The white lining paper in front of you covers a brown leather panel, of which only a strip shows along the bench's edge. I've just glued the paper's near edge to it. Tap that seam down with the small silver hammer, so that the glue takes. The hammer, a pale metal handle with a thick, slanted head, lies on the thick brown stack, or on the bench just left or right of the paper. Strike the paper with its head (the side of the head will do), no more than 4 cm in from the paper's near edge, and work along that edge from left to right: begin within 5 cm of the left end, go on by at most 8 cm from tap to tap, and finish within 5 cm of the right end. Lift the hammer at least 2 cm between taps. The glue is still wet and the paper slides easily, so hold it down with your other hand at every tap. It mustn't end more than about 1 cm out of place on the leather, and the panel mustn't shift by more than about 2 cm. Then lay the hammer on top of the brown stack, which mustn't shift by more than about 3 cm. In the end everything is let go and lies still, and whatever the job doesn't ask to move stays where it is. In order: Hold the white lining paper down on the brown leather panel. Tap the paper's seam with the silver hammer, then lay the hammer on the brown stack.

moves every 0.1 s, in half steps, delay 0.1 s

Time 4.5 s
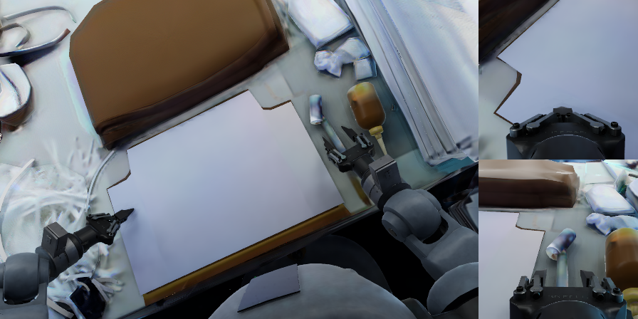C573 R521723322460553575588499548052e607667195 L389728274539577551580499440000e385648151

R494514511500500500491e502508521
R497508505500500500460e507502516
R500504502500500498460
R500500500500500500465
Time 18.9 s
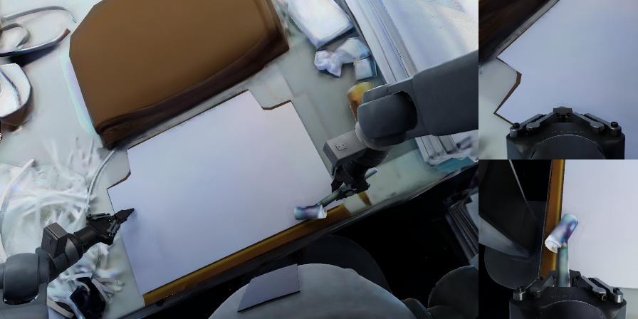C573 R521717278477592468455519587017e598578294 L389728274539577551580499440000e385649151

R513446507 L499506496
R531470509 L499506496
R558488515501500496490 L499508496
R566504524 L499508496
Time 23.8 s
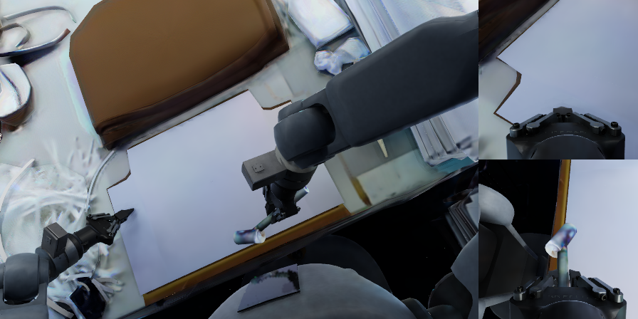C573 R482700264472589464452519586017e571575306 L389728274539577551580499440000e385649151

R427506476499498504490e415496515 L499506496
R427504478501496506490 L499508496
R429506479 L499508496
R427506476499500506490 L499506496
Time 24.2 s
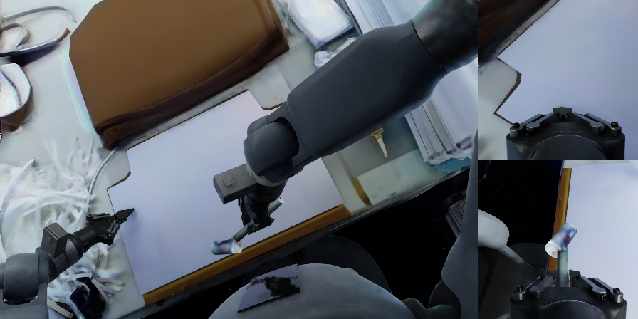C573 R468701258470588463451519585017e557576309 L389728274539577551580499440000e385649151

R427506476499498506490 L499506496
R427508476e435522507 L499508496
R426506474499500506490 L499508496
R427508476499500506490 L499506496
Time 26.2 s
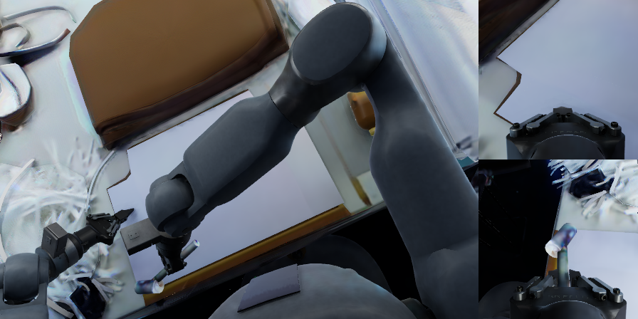C573 R421708236464584459447518583017e520610311 L389728274539577551580499440000e385649151

R480500496 L499506496
R486500499 L499508496
R490498500 L499508496
R491498502 L499506496
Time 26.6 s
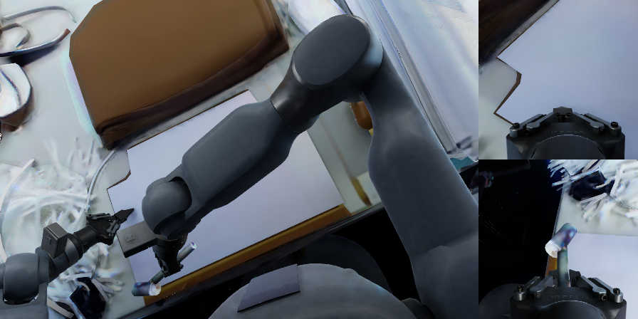C573 R419709235464584459447518583017e520616311 L389728274539577551580499440000e385649151

R491498502 L499506496
R493498503 L499508496
R493498503 L499508496
R495498503 L499506496
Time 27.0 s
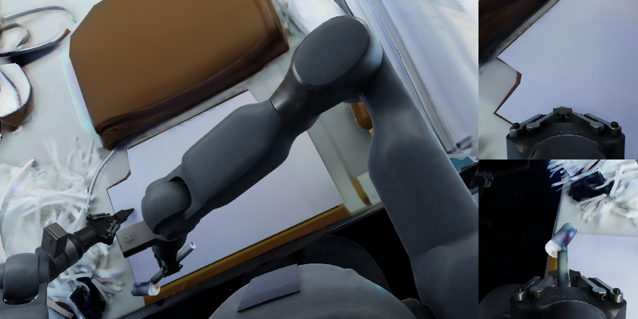C573 R419709235464584459447518583017e520617311 L389728274539577551580499440000e385649151

L499506496
L499508496
L499508496
L499506496
L499506496
L499508496
R500530500 L499508496
R498560500 L499506496
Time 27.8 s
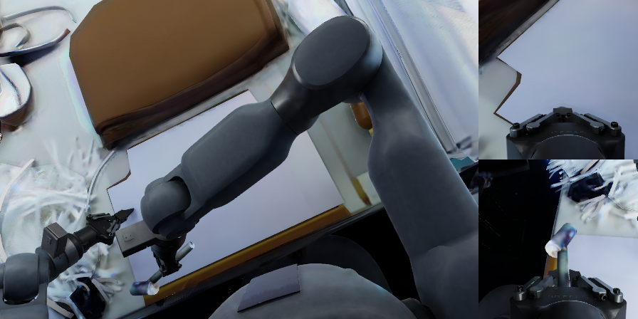C573 R418709236463583459447517583017e520618311 L389728274539577551580499440000e385649151

R505566497 L499506496
R505536495 L499508496
R505512497 L499508496
R516466503 L499506496
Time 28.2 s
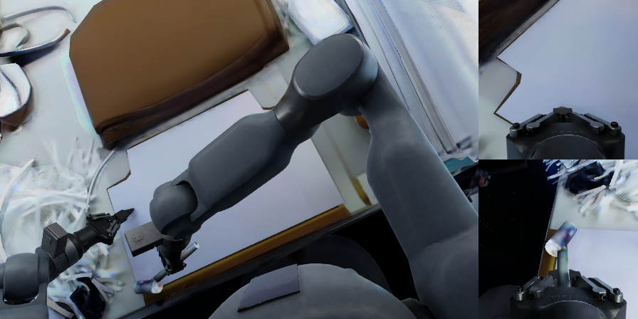C573 R417717236462583459447517583017e521625310 L389728274539577551580499440000e385649151

R527424508 L499506496
R541430517e529408518 L499508496
R559464523502498498490e539422517 L499508496
R576506527504500493490 L499506496
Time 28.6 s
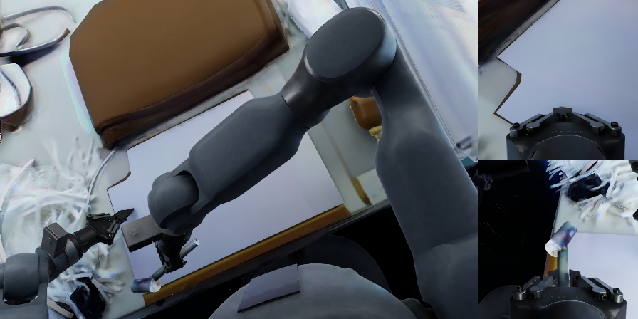C573 R423707238462583459448517583017e525615312 L389728274539577551580499440000e385649151

R571516521 L499506496
R549544510e516480503 L499508496
R526560503e488490497 L499508496
R516562501 L499506496
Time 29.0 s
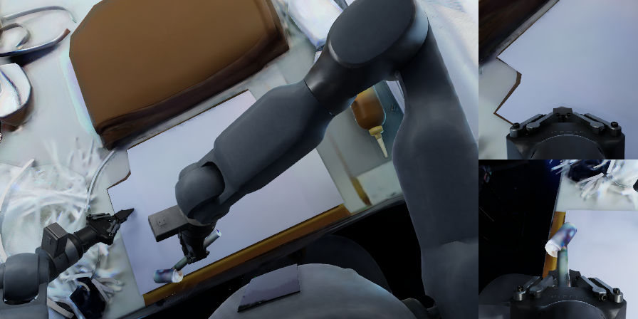C573 R433712242464584460448517584017e532610314 L389728274539577551580499440000e385649151

R507536506 L499506496
R504514501 L499508496
R515462505 L499508496
R526420512501500496490 L499506496
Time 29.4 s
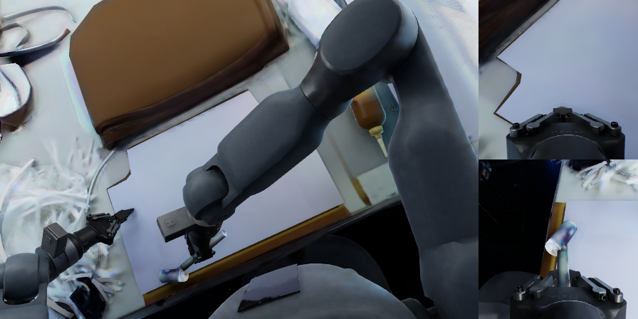C573 R435717243464585460448518584017e530610314 L389728274539577551580499440000e385649151

R515432505e520436500 L499506496
R505474497e500468498 L499508496
R507502495 L499508496
R507502497 L499506496
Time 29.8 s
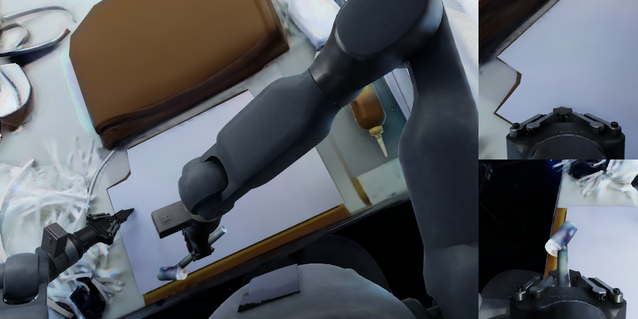C573 R437707244465585461449517584017e533602314 L389728274539577551580499440000e385649151

R505500497 L499506496
R505500497 L499508496
R503500497 L499508496
L499506496
L499506496
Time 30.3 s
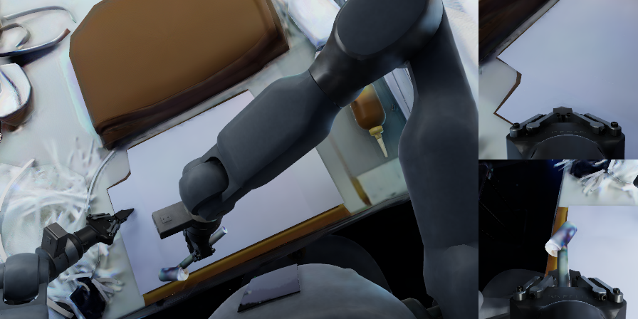C573 R437707244465585460448518584017e534602314 L389728274539577551580499440000e385649151

L499508496
L499508496
L499506496
L499506496
R526498512 L499508496
R554496524 L499508496
R567506529 L499506496
R566514524500502500490e547464500 L499506496
R543512511e517462496 L499508496
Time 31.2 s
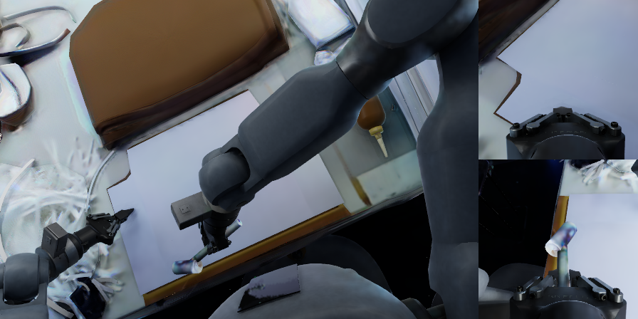C573 R447708248465585461449518584017e542599315 L389728274539577551580499440000e385649151

R519534506 L499508496
R505558503 L499506496
R509562504 L499506496
R503530505 L499508496
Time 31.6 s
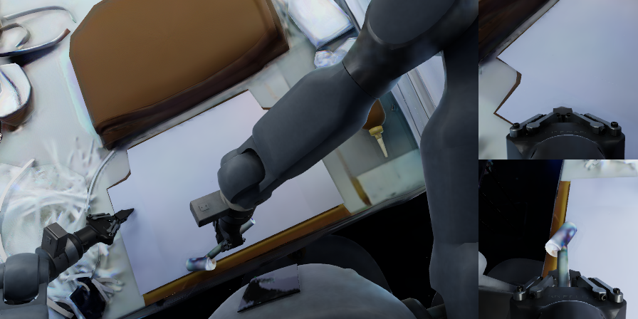C573 R452716249465585461449518584017e543598315 L389728274539577551580499440000e385649151

R499510504 L499508496
R508464510 L499506496
R519422514 L499506496
R537428520502500500490 L499508496
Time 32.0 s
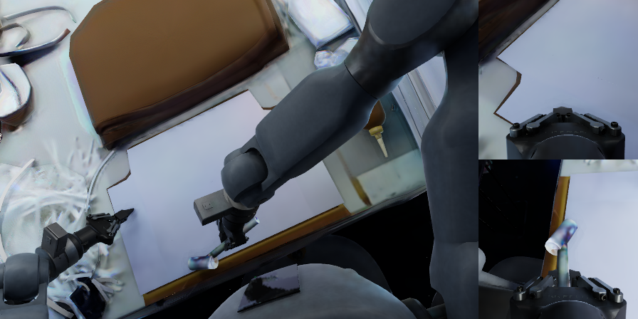C573 R454714250466585461450518584017e545598315 L389728274539577551580499440000e385649151

R553464521 L499508496
R566502524501500496490 L499506496
R564514524e541468488 L499506496
R542540515e509494498 L499508496
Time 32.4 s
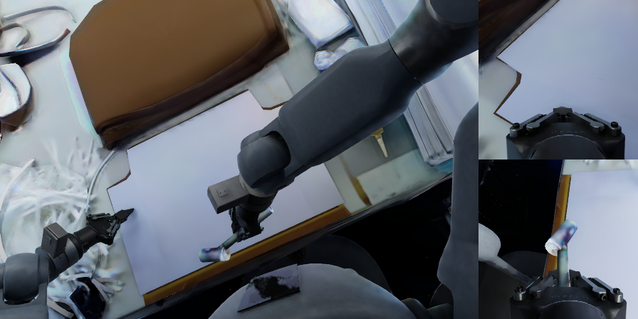C573 R464708255466586462450518585017e556590314 L389728274539577551580499440000e385649151

R523562509 L499508496
R509562504 L499506496
R503534503 L499506496
R497512503 L499508496
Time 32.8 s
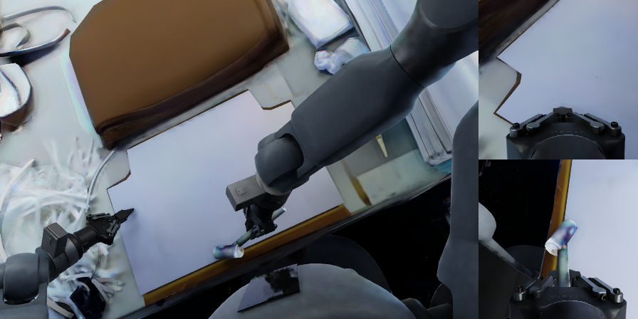C573 R469717256467586461450518584017e557591314 L389728274539577551580499440000e385649151

R508462510502502498490 L499508496
R519418514 L499506496
R537426518 L499506496
R555466522502500500490 L499508496
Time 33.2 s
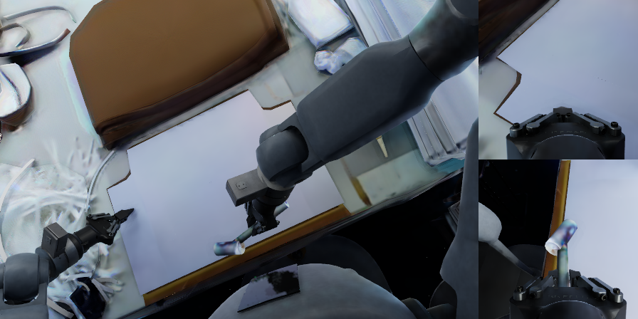C573 R472709259467587463451518585017e562586312 L389728274539577551580499440000e385649151

R566502524 L499508496
R562512526500502498490 L499506496
R542542515 L499506496
R519562508 L499508496
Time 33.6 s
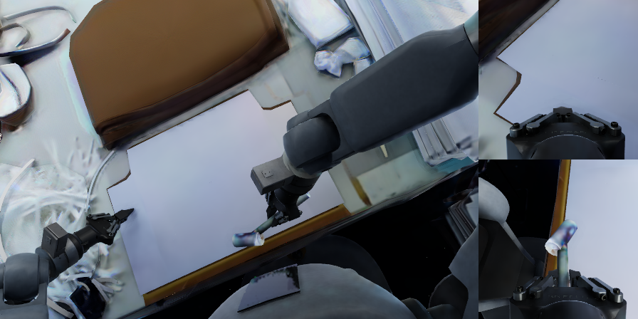C573 R483709263467587464451518586017e573583308 L389728274539577551580499440000e385649151

R510564502 L499508496
R505536505 L499506496
R501512504 L499506496
R510460508 L499508496
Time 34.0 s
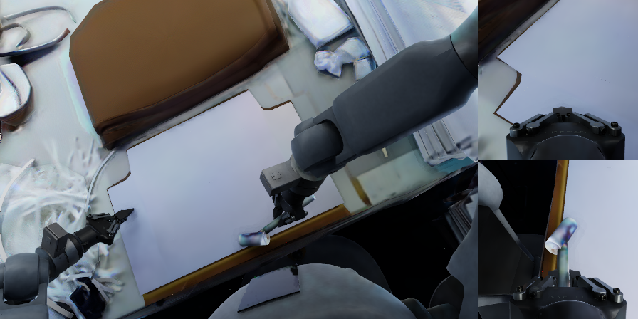C573 R485717263467587463452518586017e573587310 L389728274539577551580499440000e385649151

R522416513 L499508496
R539428521502500498490 L499506496
R554466524 L499506496
R566502526501502496490e566500469 L499508496
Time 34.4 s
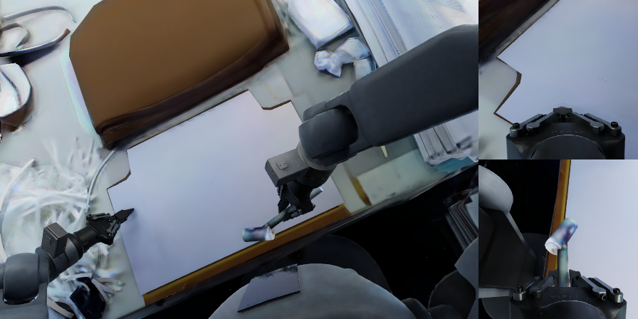C573 R491706267468588464452518586017e581580304 L389728274539577551580499440000e385649151

R562514527e563512473 L499508496
R541542517 L499506496
R518564512 L499506496
R509568506 L499508496
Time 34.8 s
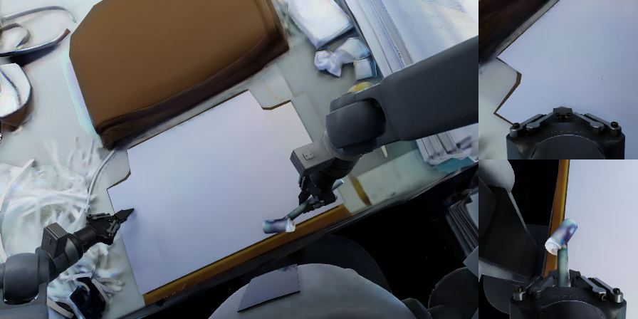C573 R501711271469588464452518586017e590581301 L389728274539577551580499440000e385649151

R508538502 L499508496
R502512502e503516503 L499506496
R513460507502500498490e538484473 L499506496
R522414513 L499508496
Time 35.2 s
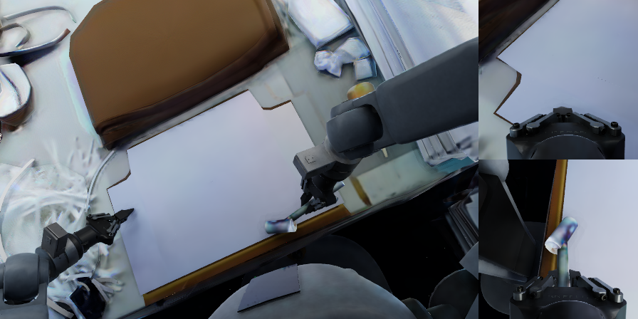C573 R503716271470588464453519586017e590585302 L389728274539577551580499440000e385649151

R537426520502500500490 L499508496
R554464524 L499506496
R564500526501502496490 L499506496
R559514529 L499508496
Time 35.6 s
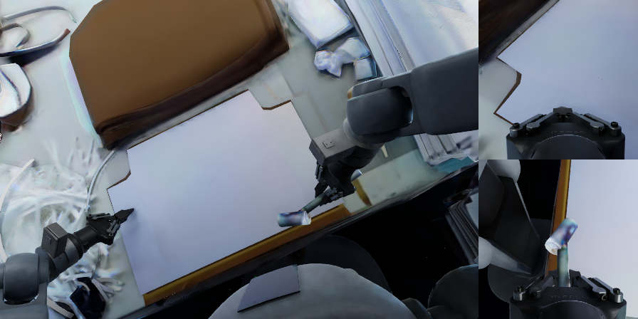C573 R511705275471589465453519586017e601580293 L389728274539577551580499440000e385649151

R540544523e529534490 L499508496
R519564514e507546516 L499506496
R509568504 L499506496
R505540503 L499508496
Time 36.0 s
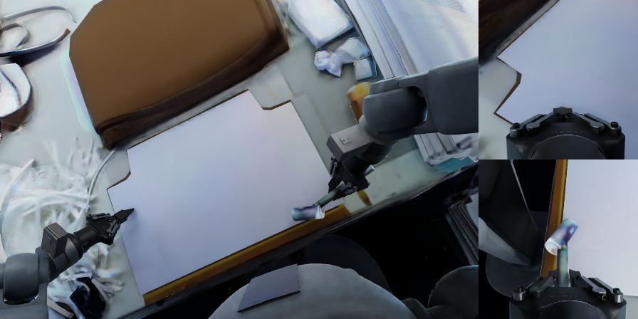C573 R518714278471589465453518586017e606585291 L389728274539577551580499440000e385649151

R503514503 L499508496
R510456508502502498490 L499506496
R522410513 L499506496
R536424522 L499508496
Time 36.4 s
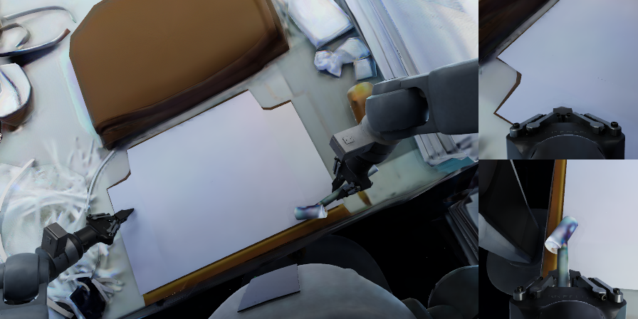C573 R520712279472589465454519587017e608585289 L389728274539577551580499440000e385649151

R553466528502500498490e564518432 L499508496
R563502530e554534446 L499506496
R558514533 L499506496
R542542521 L499508496
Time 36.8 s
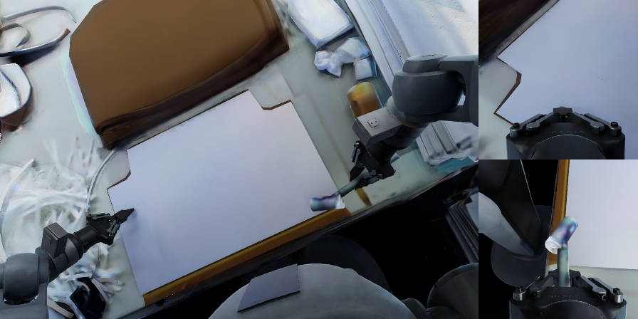C573 R531706283473590466454519587017e618587278 L389728274539577551580499440000e385649151

R520564512500504498490 L499508496
R512570503 L499506496
R508542502 L499506496
R505516503e501512504 L499508496
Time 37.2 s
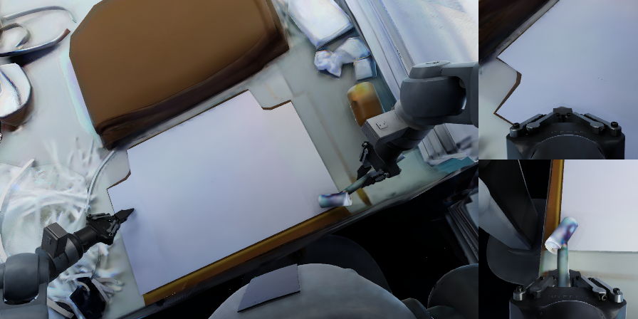C573 R535716285472590467455519588017e618589279 L389728274539577551580499440000e385649151

R503504503e505510497 L499508496
R503454503 L499506496
R503406503 L499506496
R493428505 L499508496
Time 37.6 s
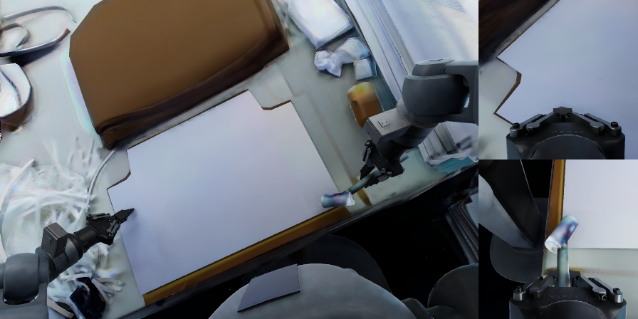C573 R536711285474590466456520587017e620590277 L389728274539577551580499440000e385649151

R495478503e514512481 L499508496
Re507512495 L499506496
L499506496
L499508496
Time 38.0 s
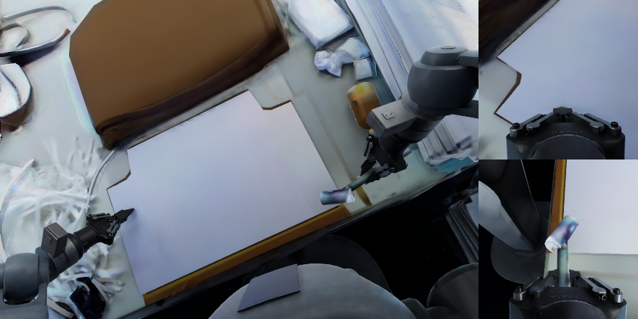C573 R535705286473590467456519588017e623591272 L389728274539577551580499440000e385648151

L499508496
L499506496
L499506496
L499508496
L499508496
L499506496
L499506496
L499508496
R481490522502504502490 L503494503
R462482543501508504490 L509480508
R456482560503512505490 L499460496500500500540
R458486561503514505490 L489442485502500500540
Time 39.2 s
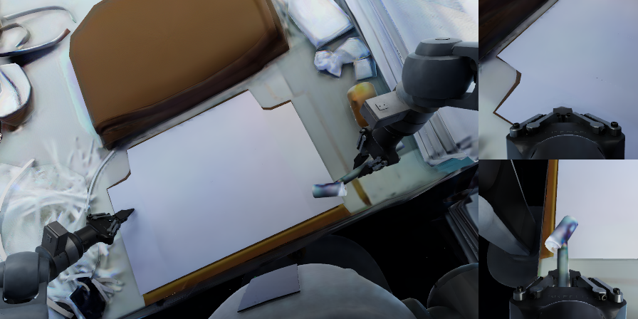C573 R530703290469590468458518589017e621589275 L390727274539578550580498441003e385648151

R456486560503516505490 L475444474502500500540
R456486562505516505490e482502525 L475450466502502500540
R456488562505516507490e485506523 L467458462502500500540
R454488560503516507490 L468460460504500501540
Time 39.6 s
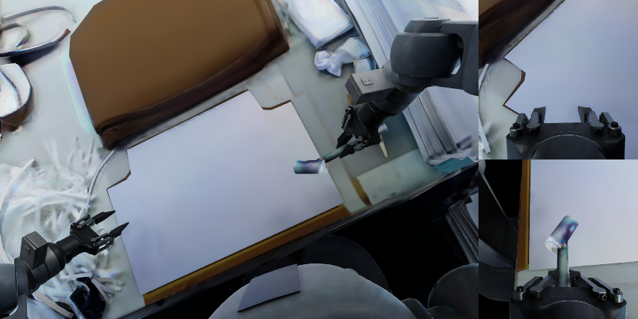C573 R521700301463589473468514593017e616588281 L385718267539578549580497441058e387644146

R456490560503516507490 L466462458504500501537
R456490562503516507490 L464462460502500500524
R456492562503516507490 L465460462502500500512
R454490564505516505490 L465456462
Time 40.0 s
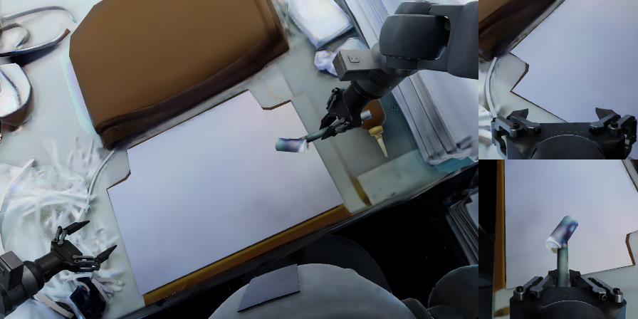C573 R512698312455587479478512597017e612588286 L378712258539577550580498440102e390643141

R454492562505516505490 L470450467e504468480
R454492562503516507490e478510526 L474442476e498460481
R454492562503516507490e478514526 L486462489
R454492564503516507490 L496482499
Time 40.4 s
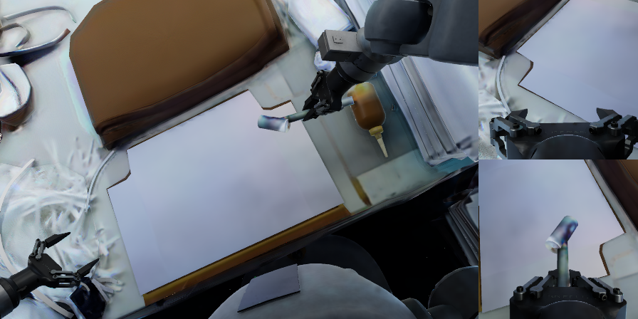C573 R502696324450585486488510599017e607588291 L373703251539577550581498441103e392638137

R452492561503516507490 L503492505
R454494564505516507490 L503492505e491470496
R454494564505516507490 L503492505e489464496
R454492564503516507490 L499492504
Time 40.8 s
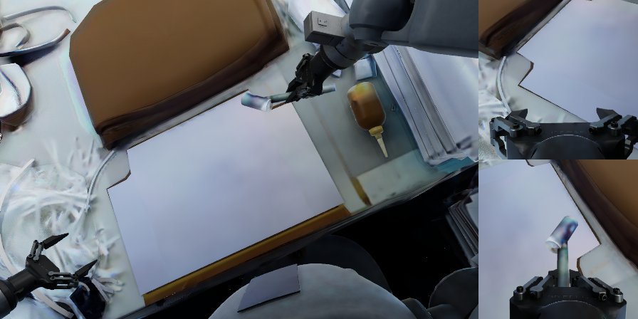C573 R493695335445583493499508600017e601590296 L373703251539577550581498441103e391636137

R454492564503516507490 L501494506
R454494564505516507490 L501494504
R454496564505516507490 L502496502
R452494563505516507490 Le492472498
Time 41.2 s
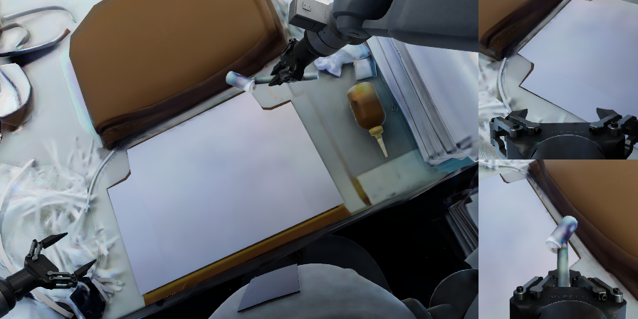C573 R484694346441580500509507599017e595592301 L373702251539577550580498440103e390634136

R451494565505516507490 Le492470498
R452494563505516507490
R452496563503516507490
R452496563503516507490
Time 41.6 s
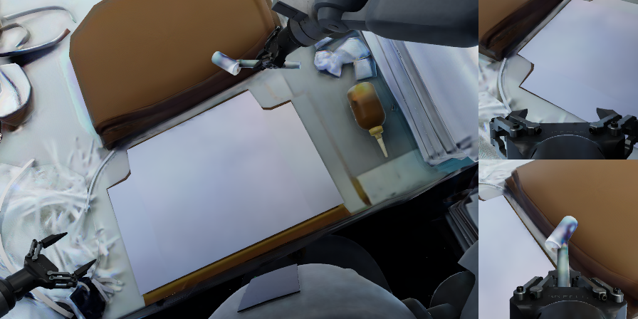C573 R474694358438578508520506598017e588594306 L373702251539577550580498440103e390631136

R451498565505516507490
R453498566505516507490
R451500565505516507490 Le494478501
R451500567504518509490 Le494478501
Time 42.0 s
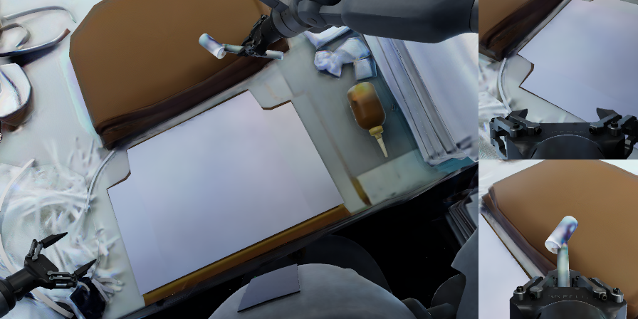C573 R465695369436575516530505595017e580598310 L373702251539577551580498441103e389630136

R453502566504518509490
R454504564505516507490
R454508564503510505490
R454510564e439536516
